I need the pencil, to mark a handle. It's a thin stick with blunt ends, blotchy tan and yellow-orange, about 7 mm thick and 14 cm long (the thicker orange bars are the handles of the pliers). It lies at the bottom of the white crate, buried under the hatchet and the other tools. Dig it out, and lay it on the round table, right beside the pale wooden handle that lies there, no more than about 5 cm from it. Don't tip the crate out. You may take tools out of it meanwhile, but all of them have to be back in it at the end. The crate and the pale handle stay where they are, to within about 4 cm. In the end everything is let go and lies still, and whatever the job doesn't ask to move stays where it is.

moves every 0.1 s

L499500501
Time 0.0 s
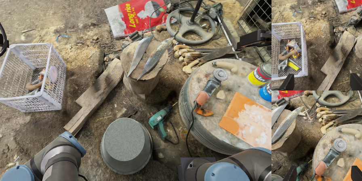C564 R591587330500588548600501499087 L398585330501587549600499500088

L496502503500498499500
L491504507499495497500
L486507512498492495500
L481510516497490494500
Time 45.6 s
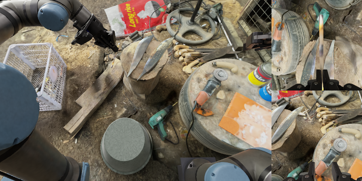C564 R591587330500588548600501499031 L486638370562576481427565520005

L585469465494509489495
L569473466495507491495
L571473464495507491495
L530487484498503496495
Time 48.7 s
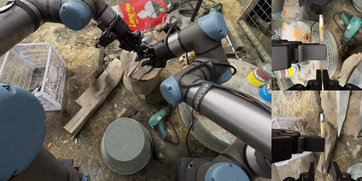C564 R507630348439577521573564476031 L510628358568567470437574521005

hold
hold
hold
R500501500500500500468
R500501500500500500468
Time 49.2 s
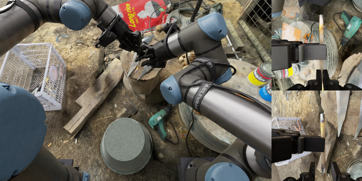C564 R507630348439577521573564476022 L510628358568567470437574521005

R500500500500500500470
R500500500500500500485
R500500500500500500493
R500500500500500500493
R500500500500500500493
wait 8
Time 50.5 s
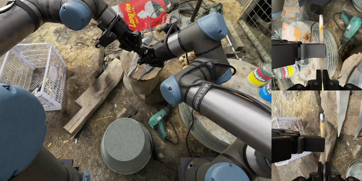C564 R507630348439577521573564476006 L510628358568567470437574522005

L500499500500500500525
L500499500500500500525
L500500500500500500525
L499500499500500500516
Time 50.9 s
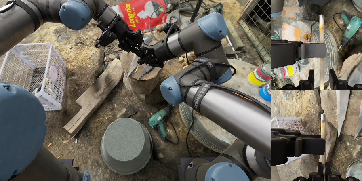C564 R507630348439577521573564476006 L510628358568567470437574522028

L499500500
hold
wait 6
L492492503
L483483507
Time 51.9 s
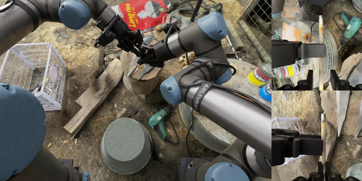C564 R507630348439577521573564476006 L509627358568567470437574521031

L468469510
L459461511
L451457502
L449459493
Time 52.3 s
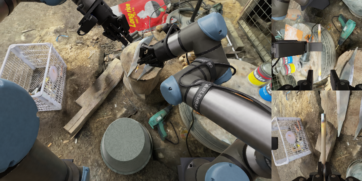C564 R507630348439577521573564476006 L494614361568567470437574521031

L449461484
L449462483
L459469485
L468476489
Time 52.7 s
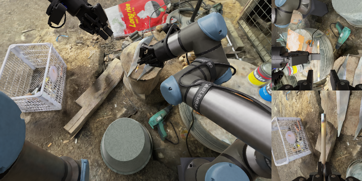C564 R507630348439577521573564476006 L477601356568567470437574521031

L485488495
L493495498
hold
hold
R506503507498503499493
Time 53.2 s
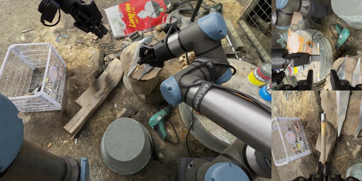C564 R507630348439577521573564475006 L474599355568567470437574521031

R524512526494511497493
R553525551489524493493
R585539572485536490493
R616550579481546488493
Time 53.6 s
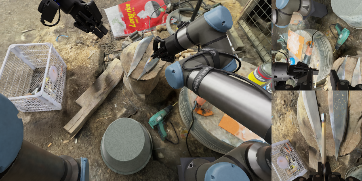C564 R529640366454585526565552444006 L474599355568567470437574522031

R583535552487531492493
R600539545485535492493
R625547540482541491493
R612542535485537492493
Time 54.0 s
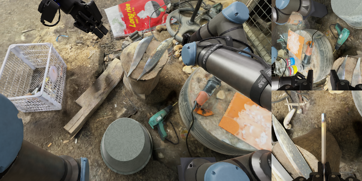C564 R570657382477594523533530410006 L474599355568567470437574522031

R615542519485536493493
R627545506484539492493
R614539504486535493493
R601535491488531494493
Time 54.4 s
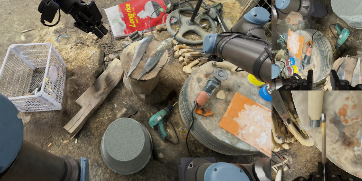C564 R610671383493599512493512401006 L474599355568567470437574522031

R595533483489529495493
R612539477486533494493
R569524482491520496493
R530510491496509498493
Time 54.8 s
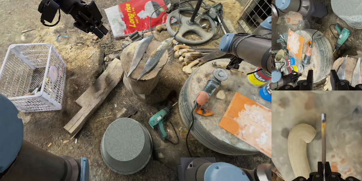C564 R641682375500600500462500407006 L474599355568567470437574522031

R507502498
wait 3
R500501500
hold
R500503500
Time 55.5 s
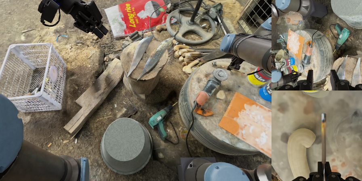C564 R642682375500600500461500408006 L474599355568567470437574522031

R500503500
R500504500
R500503499
R500504499
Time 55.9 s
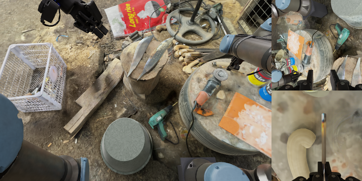C564 R642683375500600500461500408006 L474599355568567470437574522031

R499503499
R499504499
R500503499
R500504499
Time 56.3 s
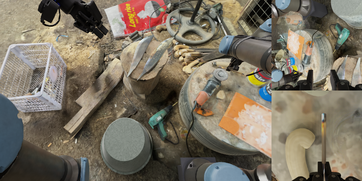C564 R641684375500600500461500408006 L474599355568567470437574522031

R500503500
R500504499
R500503500
R500503500
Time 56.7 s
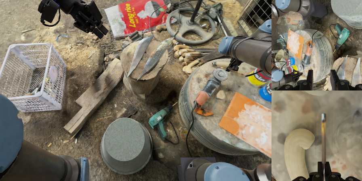C564 R641685374500600500461500408006 L474599355568567470437574522031

R500503500
R500503500
R500504499
R500504499
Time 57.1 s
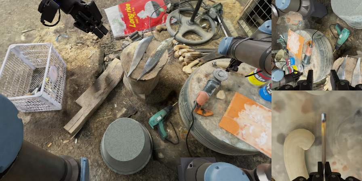C564 R641686375500600500461500408006 L474599355568567470437574522031

R500504499
R500503500
R500503500
R500503500
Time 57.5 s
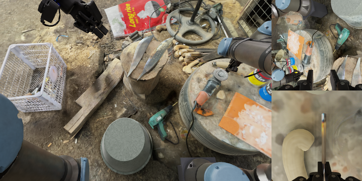C564 R641687374500600500461500408006 L474599355568567470437574522031

R500503500
R500504499
R500504499
R500504500
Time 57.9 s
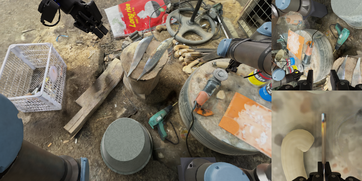C564 R641688374500600500461500408006 L474599355568567470437574522031

R500503500
R500503500
hold
hold
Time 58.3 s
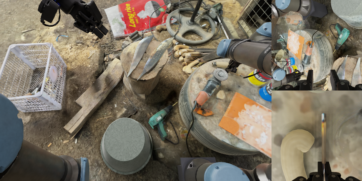C564 R641689374500600500461500408006 L474599355568567470437574522031

hold
hold
R500500499501500500514
R500500500501500500510
R500500500500500501510
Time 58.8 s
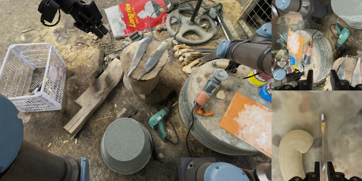C564 R641689374500600500461500408016 L474599355568567470437574522031

R500498501
hold
hold
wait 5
R500490500
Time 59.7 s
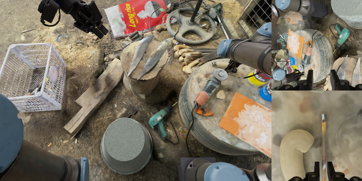C564 R641689374500600500461500408016 L474599355568567470437574522031

R500480500
R500461501
R500450501
R501441499501500499510
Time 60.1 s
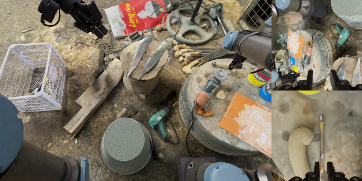C564 R641676374500600499461499408016 L474599355568567470437574522031

R501441496501500499510
R502442491501500500526
R502444489500500500516
R502455490500500500523
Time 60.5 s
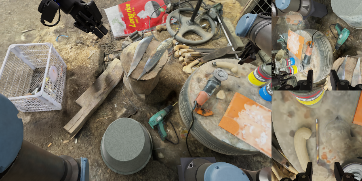C564 R642656371500600500461500408041 L474599355568567470437574522031

R501466494500500500510
R501483497501500500507
R500492499
hold
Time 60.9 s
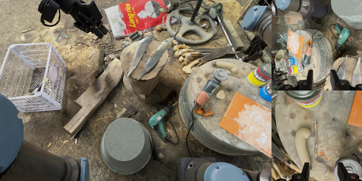C564 R642649369500600500461500408049 L474599355568567470437574522031

hold
hold
hold
hold
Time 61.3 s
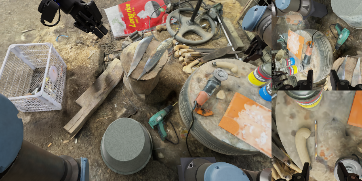C564 R642649369500600500461500408049 L474599355568567470437574522031

hold
hold
hold
hold
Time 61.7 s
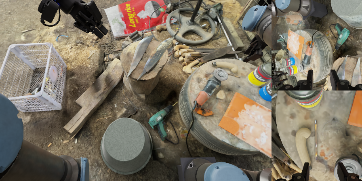C564 R642649369500600500461500408049 L474599355568567470437574522031

hold
hold
hold
hold
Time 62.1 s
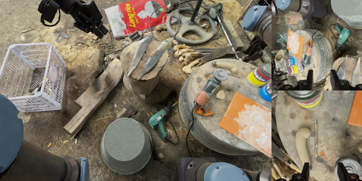C564 R642649369500600500461500408049 L474599355568567470437574522031

done
